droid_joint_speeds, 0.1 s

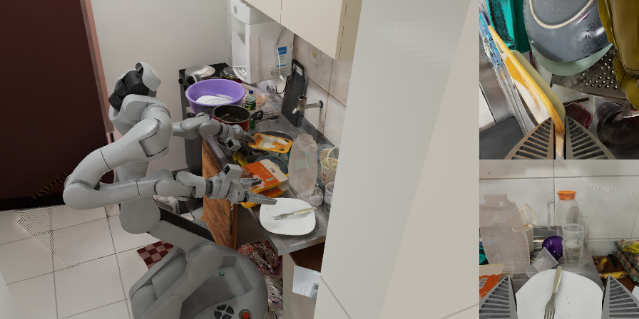R joints -143 4 8 -166 5 -25 7, 359 -254 184, 93 1 -36, 1 -100 -1, 119. L joints 88 34 16 -126 88 26 -55, 537 298 33, 79 18 -59, -62 25 -74, 12. Camera -221 -1446 1234, 30 77 -56, 93 -37 0

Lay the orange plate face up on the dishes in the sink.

[0.00, 0.00, 0.00, 0.00, 0.00, 0.00, 0.00, 0.01, -0.10, -0.01, -0.04, 0.02, -0.12, -0.01, -0.21, 0.96]
